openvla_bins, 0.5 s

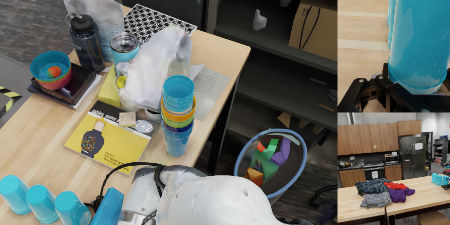R -242 278 896, -85 -1 53, 35 -75 56, 74. Camera 910, 0 -58 -82

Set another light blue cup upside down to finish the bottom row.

129 128 128 129 127 128 154
